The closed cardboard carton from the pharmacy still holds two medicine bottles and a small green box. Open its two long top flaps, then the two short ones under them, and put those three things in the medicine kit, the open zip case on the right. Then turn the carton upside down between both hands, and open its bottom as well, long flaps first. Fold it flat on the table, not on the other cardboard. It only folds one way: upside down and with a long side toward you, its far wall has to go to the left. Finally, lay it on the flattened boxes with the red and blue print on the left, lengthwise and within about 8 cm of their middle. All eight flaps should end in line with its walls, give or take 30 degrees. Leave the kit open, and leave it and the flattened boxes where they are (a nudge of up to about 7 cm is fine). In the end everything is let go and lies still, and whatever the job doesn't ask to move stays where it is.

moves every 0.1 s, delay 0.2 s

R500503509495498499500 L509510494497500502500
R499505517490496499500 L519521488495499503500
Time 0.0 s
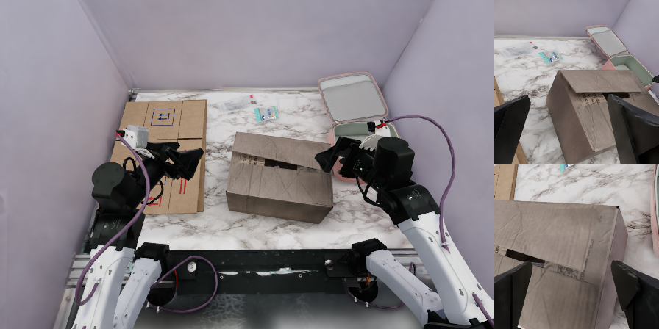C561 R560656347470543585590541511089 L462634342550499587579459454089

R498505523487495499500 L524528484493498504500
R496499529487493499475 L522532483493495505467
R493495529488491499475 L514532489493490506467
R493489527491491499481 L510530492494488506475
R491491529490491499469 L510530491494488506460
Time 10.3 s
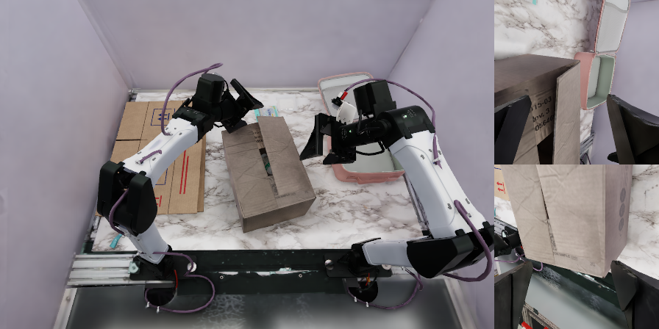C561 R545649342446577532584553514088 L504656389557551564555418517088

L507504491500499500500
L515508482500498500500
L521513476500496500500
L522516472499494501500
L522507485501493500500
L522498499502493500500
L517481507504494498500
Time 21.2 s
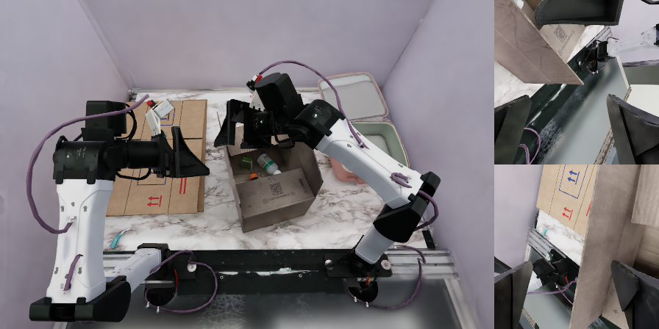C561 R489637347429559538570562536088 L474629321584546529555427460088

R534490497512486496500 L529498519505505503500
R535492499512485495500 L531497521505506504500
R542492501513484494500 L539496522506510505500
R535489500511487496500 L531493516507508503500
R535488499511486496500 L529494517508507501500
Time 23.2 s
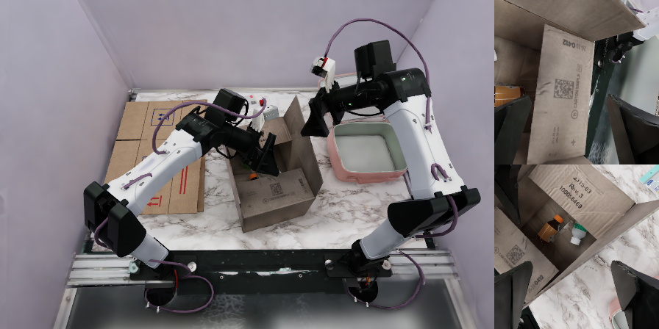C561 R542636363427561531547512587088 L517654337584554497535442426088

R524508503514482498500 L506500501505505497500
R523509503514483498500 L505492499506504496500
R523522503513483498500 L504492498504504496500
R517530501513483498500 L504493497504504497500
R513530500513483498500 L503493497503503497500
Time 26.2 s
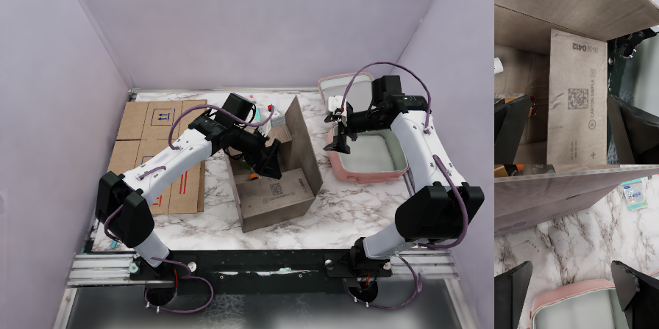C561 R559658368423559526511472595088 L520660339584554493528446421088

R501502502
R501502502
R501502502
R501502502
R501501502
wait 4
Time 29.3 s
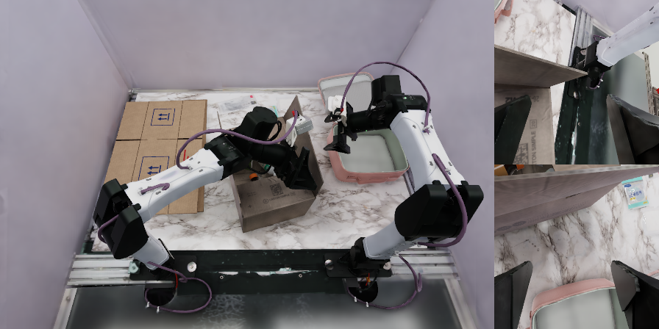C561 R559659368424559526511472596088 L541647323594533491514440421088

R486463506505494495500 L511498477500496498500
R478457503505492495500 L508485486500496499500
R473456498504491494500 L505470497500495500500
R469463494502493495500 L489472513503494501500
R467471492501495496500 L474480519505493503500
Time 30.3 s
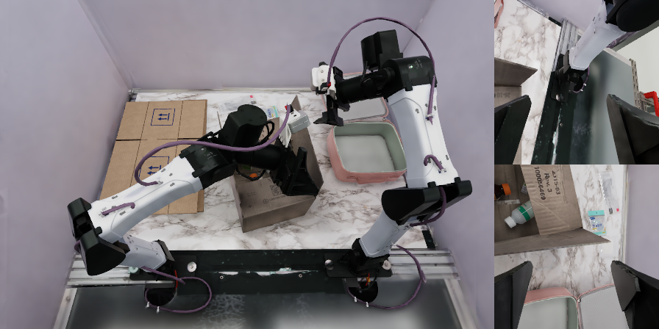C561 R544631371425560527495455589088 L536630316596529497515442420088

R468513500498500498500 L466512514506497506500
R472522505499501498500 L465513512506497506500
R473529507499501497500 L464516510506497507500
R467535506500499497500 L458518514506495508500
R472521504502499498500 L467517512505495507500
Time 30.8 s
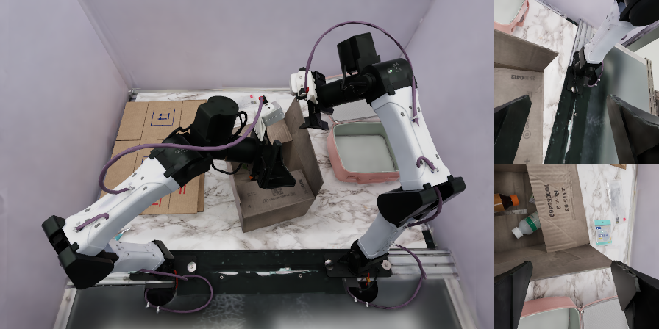C561 R533634369427564523491458590088 L522627319595532505521450416088

R475521505505498499500 L466516510505496506500
R476524505507498500500 L465518510506496506500
R473534502506496499500 L458520514506494506500
R477521500507497500500 L467518512505495505500
R478513501510496502500 L469520510506496504500
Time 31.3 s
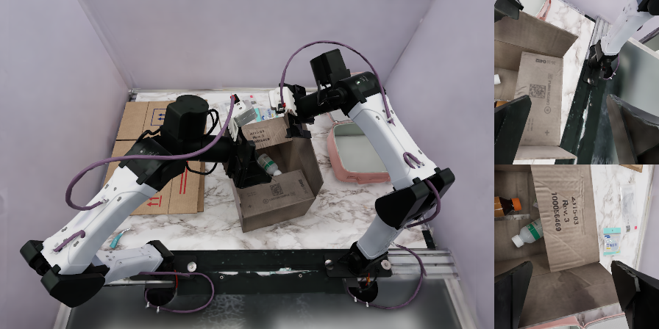C561 R524647369429568518484459590088 L508627323593534516530459414088

R478514501513495503500 L469524512506497504500
R476524497513493502500 L462530517506495504500
R480517498511494502500 L471524515505496503500
R485503502510496502500 L476528513505499502500
R492490506509498503500 L478533514505501502500
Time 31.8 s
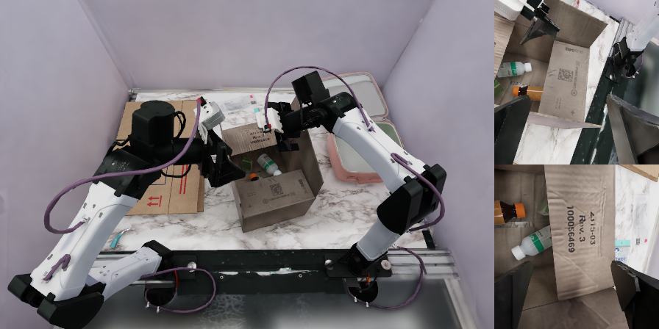C561 R517660367430569516477457587088 L493629328589533530541468415088

R494490504508499503500 L473541520505500501500
R495491501506499502500 L480531519505499501500
R496492501505499502500 L484531517506502500500
R497494499504499502500 L486532516508503499500
R498496498 L483538518507502499500
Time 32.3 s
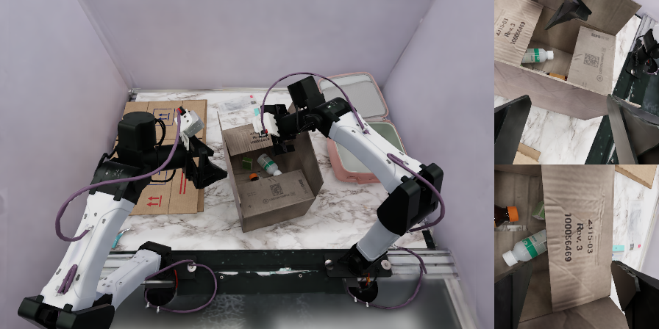C561 R515661368429568518476452584088 L482639332587533537546471416088

R499499498 L485533517506501499500
L490527514507502499500
R500503499 L492523513507502499500
R500503499 L491524512505501500500
R500503499 L492523511504501500500
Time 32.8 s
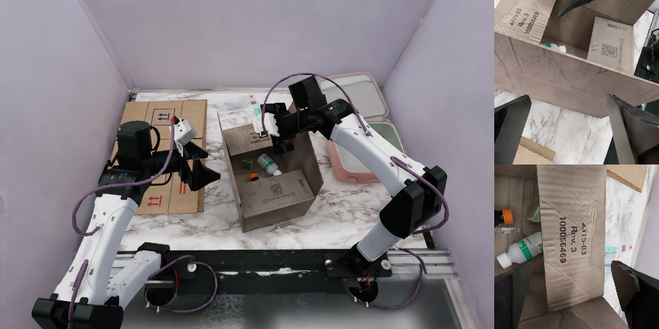C561 R514659368427565520476448582088 L477649336587531539547476415088

L493520509503501500500
L495520508
L495519507
L495519507501501500500
L495520507
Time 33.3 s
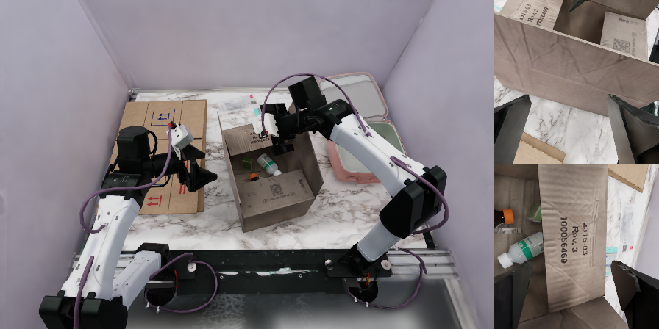C561 R514659368427566520476449582088 L474653339586529541548479415088

L495521507
L496518506500501500500
L497517505
L498515504
L499514503
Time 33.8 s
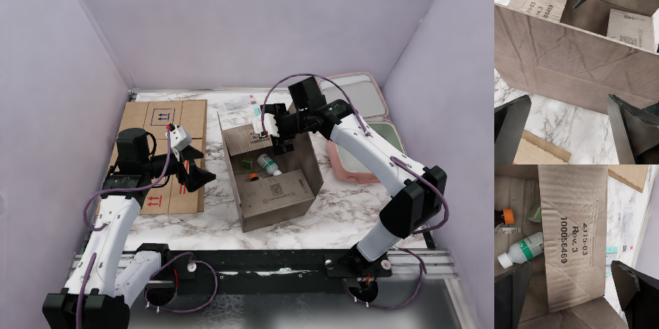C561 R514659368427566520476449582088 L473656340586528542548481414088

L499513503
L499514503
L499512503
L499507502
L499502501
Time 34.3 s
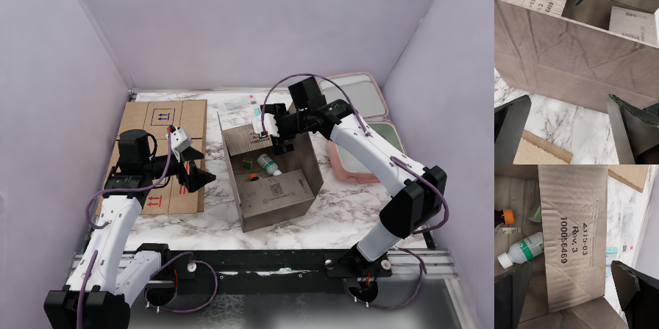C561 R514659368427566520476449582088 L473657340587528542548481414088

hold
hold
hold
hold
R497506496503500501500
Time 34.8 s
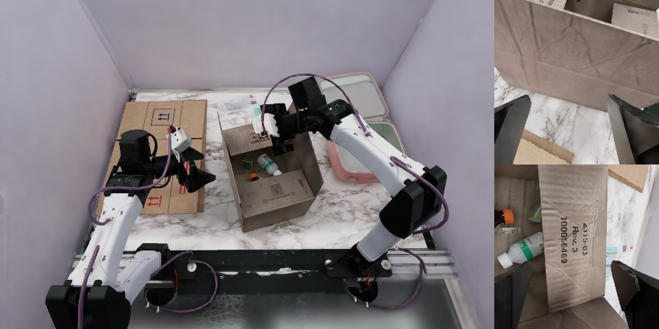C561 R514659368427566520476449582088 L472659341587528541547481414088

R494511492507500502500
R483519497507500502500
R474513508509501504500
R472501518509503505500
R470509522507504505500
R469523522503504503500
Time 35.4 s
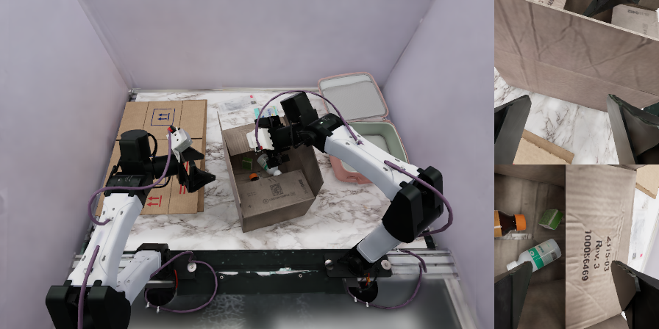C561 R510668364428566519473447580088 L472659341587528541547481414088

R473523519502504502500
R479513523501504502500
R486498529502504502500
R492474527503503506500
R495455523505503509500
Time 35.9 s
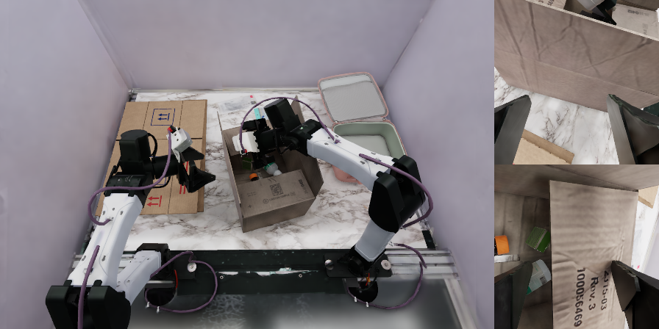C561 R501676368428566520473446580088 L472659341587528541547481414088

R501446514504503511500
R503441510504502513500
R502447507504502511500
R501438515506502515500
R500432522508502518500
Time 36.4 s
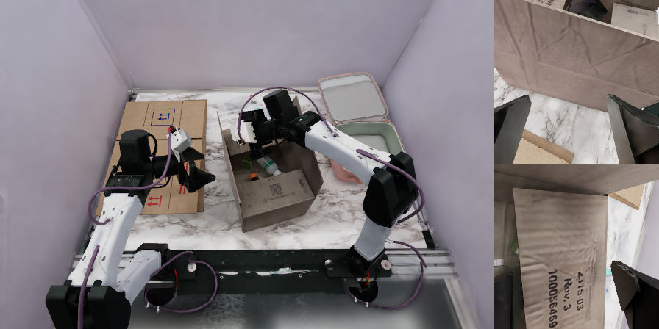C561 R498669373425562522477443579088 L472659341587528541547481414088

R499435524508502519500
R497436533509502518500
R493438539510502517500
R492445537509501515500
R489460541506501512500
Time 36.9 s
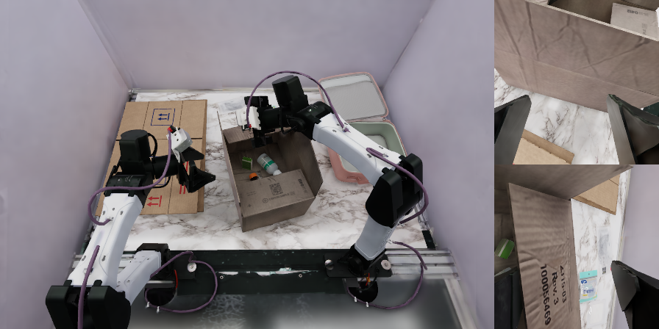C561 R498656378418551525485438577088 L472659341587528541547481414088

R488475542502500508500
R490463533501500506500 L510482504494505502500
R496451519500500504500 L520465507489509504500
R515458501496504503500 L525451509487511505500
R529468491492509504500 L524453504487511506500
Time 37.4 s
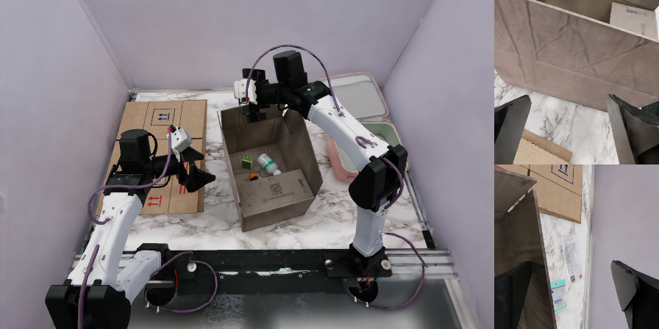C561 R494644392414541529492432573088 L473657341587529539546478414088

R539491487487512503500 L517464495485508507500
R546495487485516503500 L519466490485507508500
R547487488488518503500 L523469489484507508500
R545481490490518504500 L524475487484506508500
R545481490490518504500 L530488488483506508500
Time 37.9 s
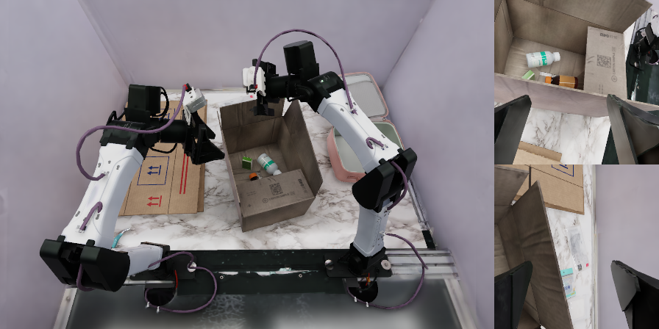C561 R502639390416544532499440580088 L483638346590538522535468412088

R545484491489519504500 L535498489482505508500
R544489491489519503500 L538505491482504508500
R543490491488519503493 L538513496482503507500
R543490489488519503493 L537517499484503506500
R542490490489518503495 L535519501485503505500
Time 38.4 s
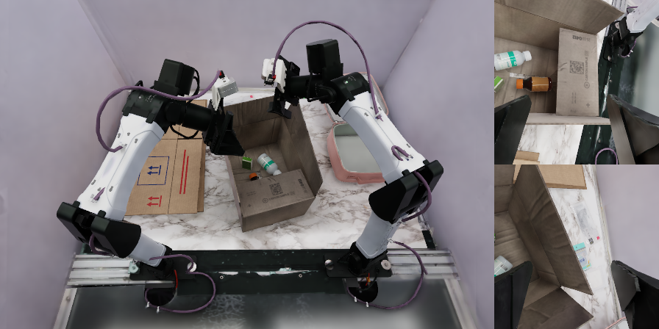C561 R516636387422547542516450585088 L497634343588547503528454416088

R542492488488519503500 L534523502486504504500
R542492487488519503500 L531527503486504504500
R540493487488519503500 L528527503488504503500
R540494487488519503494 L524530503488505501500
R539496487488519503494 L520531503489506500500
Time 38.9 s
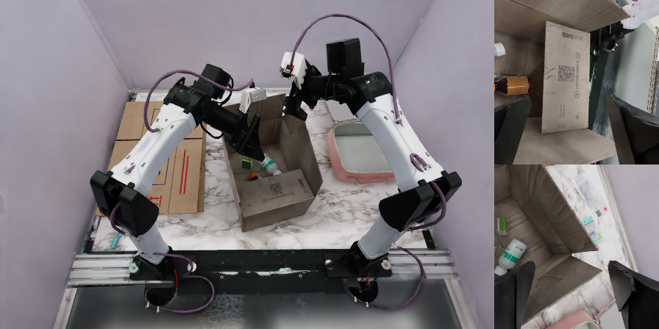C561 R529634383430552549533462587082 L509646343584553487528438427088

R537497487488519503500 L517531502489507498500
R541499485487521503500 L513520499493506497500
R544499483485523503500 L510508497497505496500
R547500482484525504500 L507497494500504496500
R545500482484525504500 L506493494502504495500
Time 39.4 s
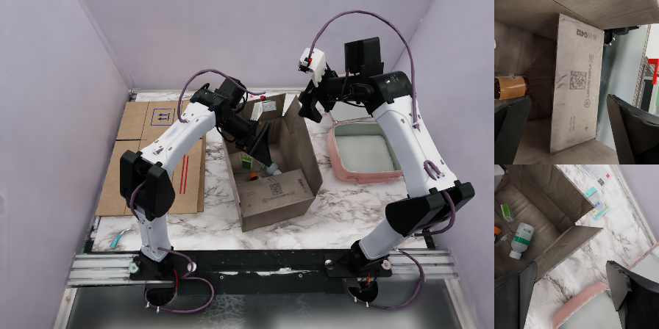C561 R542635380440559554550475583077 L514660345580554475529428437088

R533497485489520503500 L506494494502504495500
R529496487490518503500 L506494495502504496500
R526493489492517503500 L505495495502503496500
R527492490493517503500 L503496497501502497500
R523488493496515502500 L501497499
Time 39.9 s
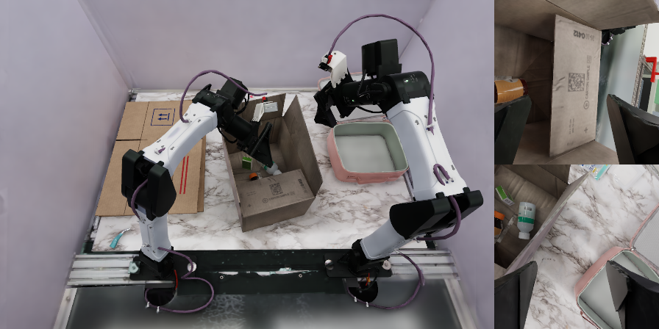C561 R554638375451568555568491572077 L515659344581552474526427437088

R519486495497513502500 L499497500
R516485496498512502500 L499498500
R517486497498512502500 L498499500
R517490498497512501500
R517492499497511501500
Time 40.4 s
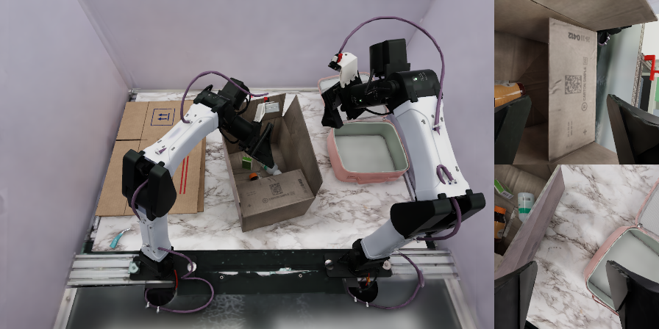C561 R560639372457572554577498564077 L516659344582550472523427436088

R516492500497511501500 L499498500
R514494502497510501500 L499498500
R511495503498508501500 L499498500
R508496504499506501500 L499498500
R507495504500505501500
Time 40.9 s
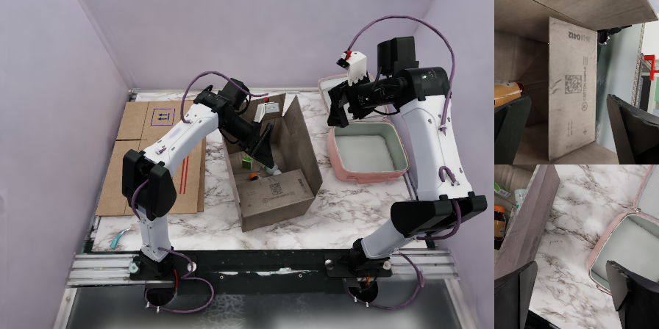C561 R563637371462575555582501557077 L516659344582550472523427436088

R506494505501504501500
R506494505501504501500
R505495505502503500500
R503497503
R501499501
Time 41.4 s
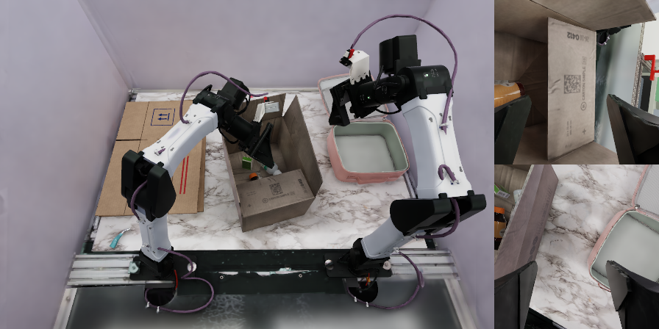C561 R565637371463575555584502554077 L516658344582550473523427436088

hold
hold
hold
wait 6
L512508496
L524516493
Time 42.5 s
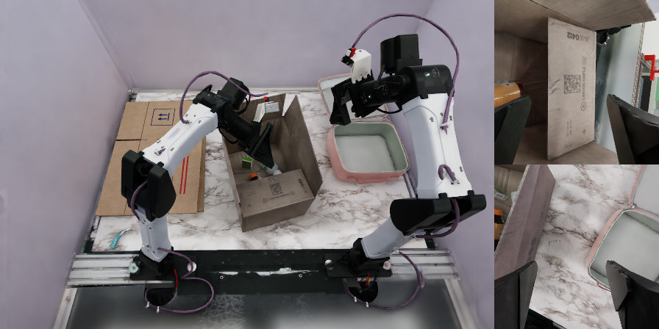C561 R565637372464575556585501553077 L516658344582550473523427436088

L527518493
L534521492
L537521496503498500500
L531520500503497500500
L535521500504497500500
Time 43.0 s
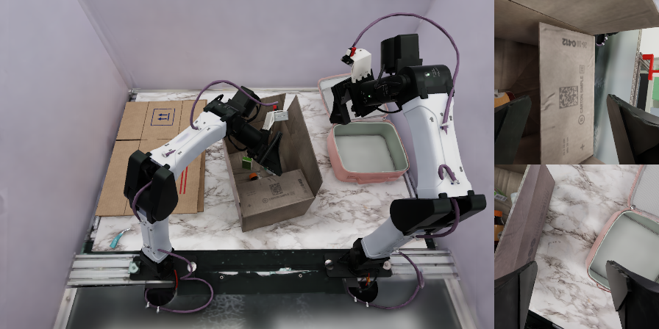C561 R565636372464574556585501553077 L523663339581550469522425437088

L537524501503497500500
L533524502503497501500
L526520498501497501500
L518515496500497502500
L510497498499497499500
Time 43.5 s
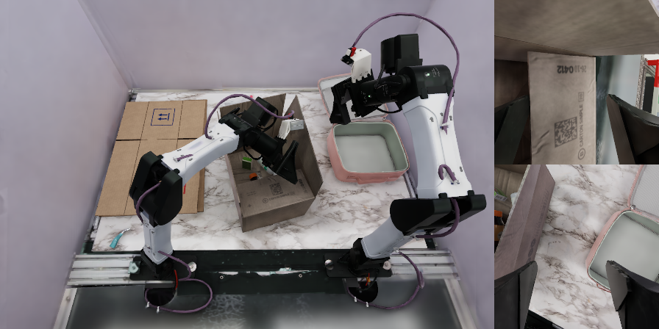C561 R565636372464574556585501553077 L534668336582550471521427435088

L506479501499497496500
L504463501498498492500
L503449498498499488500
L504452497499500488500
L505447488498501485500
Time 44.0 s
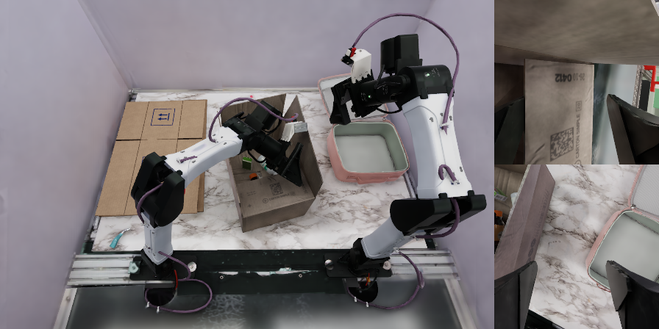C561 R565637372464574556585501553077 L536667334582549472523425438088

L506448482497501483500
L506454481497501484500
L508460474497501485500
L513464467497502486500
L513473469498502489500
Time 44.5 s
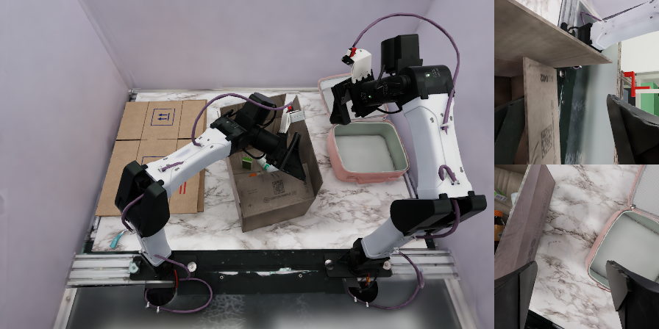C561 R565636372464574556585501553077 L536652331589536473514421440088

L515477466499502492500
L516481465500500494500
L513473475500499496500
L511463486501498497500
L508461500501497498500
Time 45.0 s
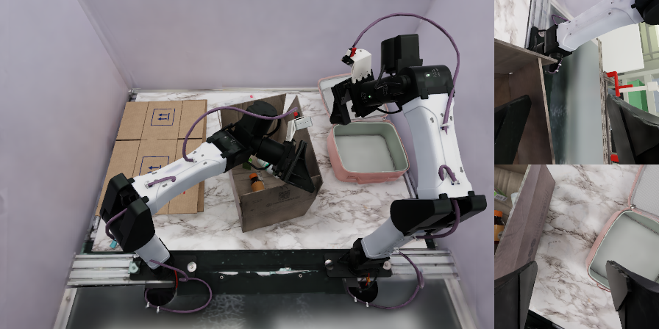C561 R565636372464574556585501553077 L539643316591527468504418443088

R486500496 L492469510506494499500
R472499492500500499500 L477486516508492501500
R459498488 L464499520510490504500
R467497491 L471501518510491503500
R469497493501504500500 L469504517511492504500
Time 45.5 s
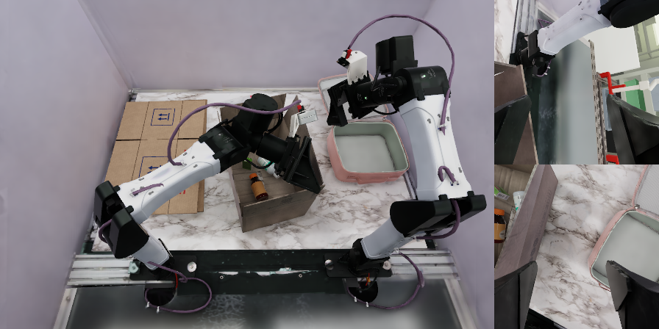C561 R561637370464575555584500555077 L537631314592525469502420440088

R470497494500506500500 L468509515512492505500
R461498493500506500500 L462511518512491506500
R468498494500504501500 L470510517510492505500
R469498497500506501500 L469507516511492504500
R469499499501506501500 L468508514511492505500
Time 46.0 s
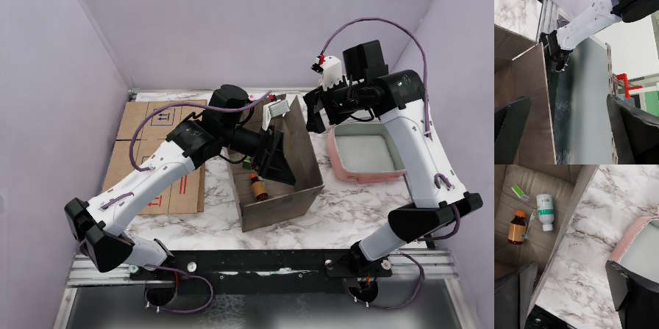C561 R546637364463576554582500557077 L523628319594530481509428431088

R459501497501506501500 L461508517512490506500
R465500500501504501500 L469508515510492505500
R466506503501505501500 L468508514511492505500
R467509504501506500500 L467511515511492505500
R459512500502505500500 L460513519511490506500
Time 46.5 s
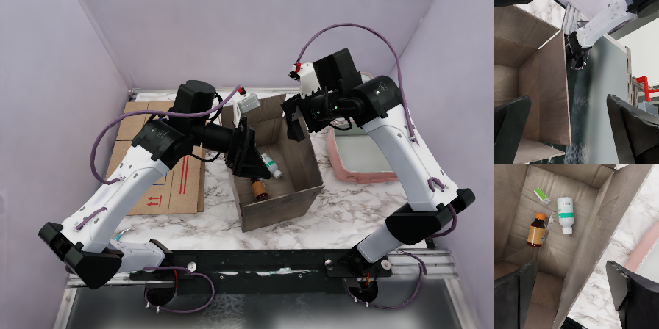C561 R534637359463576553582500557077 L510626322594533494517438423088

R465512500501504500500 L468512516509492505500
R467519502500505500500 L470515514510494504500
R468524504500507501500 L470521515510494504500
R461529501500506501500 L464526518511493504500
R466524501500505501500 L472519516509495503500
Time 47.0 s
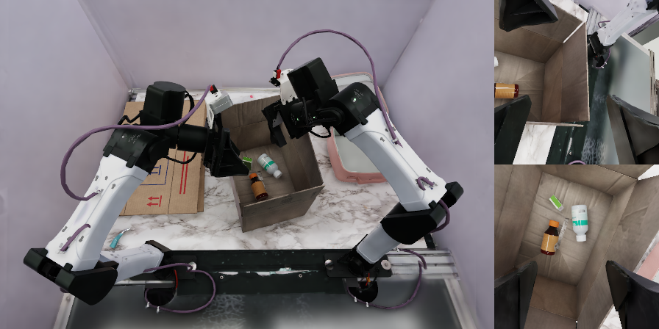C561 R522640357463575555582500557077 L497627326593536508527449418088

R478516506501505501500 L476522514510497502500
R490508510501506501500 L479527515511498501500
R495505510501505501500 L475536518511497501500
R495505508501504500500 L475536523514495500500
R496506507500504499500 L479535524517496499500
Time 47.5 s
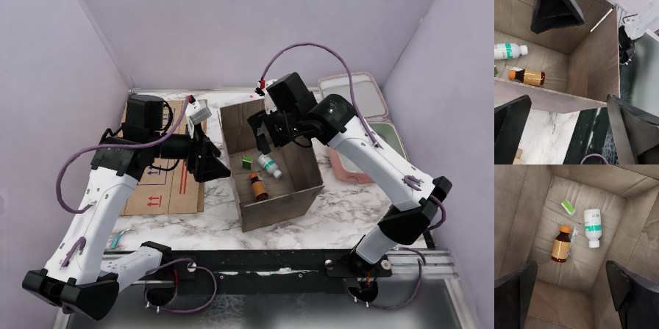C561 R514645355462575555583501556077 L485636330590538521536458417088

R497506506500503499500 L483534523517497499500
R497506503 L489522521515499499500
R498502501 L492517520514499499500
R499498499 L494514518513499499500
R499498499 L493517516511498499500
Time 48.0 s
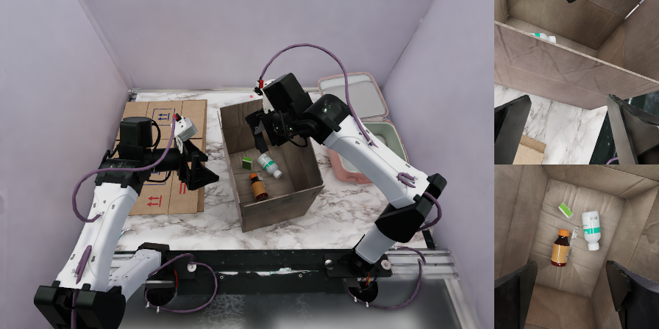C561 R513647357465575556585500553077 L477650335588535532543467416088

R499499498 L494514515510498499500
L495511514509499499500
L496509513508499499500
L496509512507499500500
L496508511506499500500
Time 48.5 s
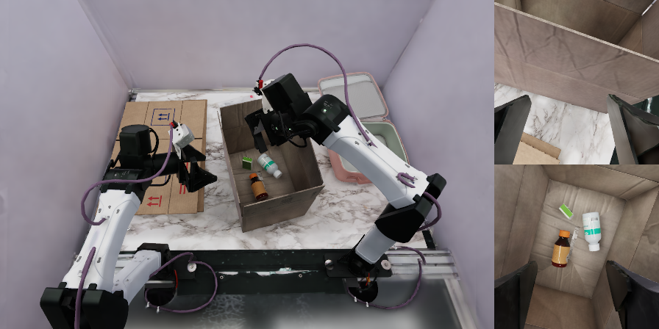C561 R513647357465575557585500553077 L474655338587531537545474415088

L496508510506499500500
L496509510505499500500
L497507508504499500500
L499505507504500500500
L499503506503500500500
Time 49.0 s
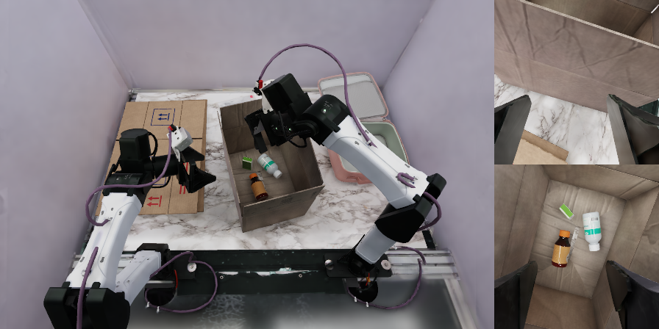C561 R513647357465575557585500553077 L473658340587529540547478415088

L499503506
L499503506
L499503506
L499503505
L500504504
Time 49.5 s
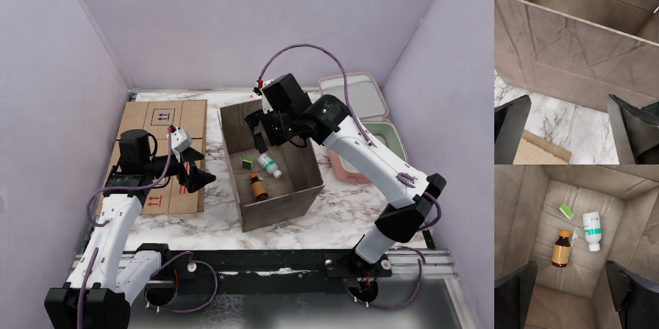C561 R513647357465575557585500553077 L473658340587528541547480414088

L500503502
hold
hold
hold
R500513494497502499500
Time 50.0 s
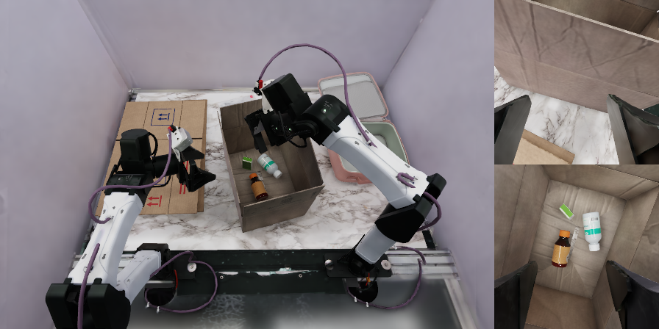C561 R513647357465575557585500553077 L473659341587528541547481414088

R498527489494504497500
R497539485492506496500
R497541483492507496500
R497541485492509497500
R497539487493510498500
R497538488493511498500
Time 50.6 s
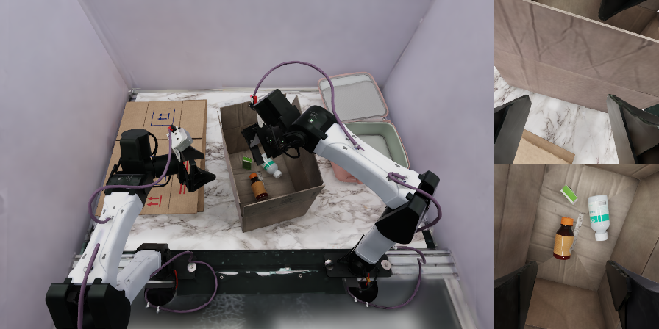C561 R512659351471581550586500551077 L473659341587528541547481414088

R496540488493511497500
R496539488493510497500
R497533492495508497500
R498532494495508496500
R498529496495507496500
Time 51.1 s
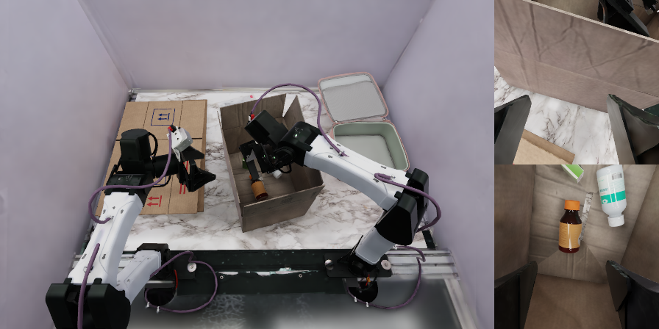C561 R511672345477587545590502543077 L473659341587528541547481414088

R498529496495506496500
R499528495495506496500
R501525495496505496500
R501522496497504496500
R501520497497504496500
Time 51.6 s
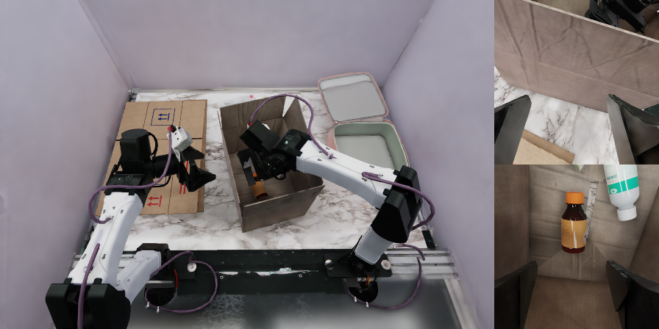C561 R510679343481589541592502538077 L473659341587528541547481414088

R501520497497504496500
R502521497497504495500
R503520497497503495500
R503517498497503495500
R503514499498502496500
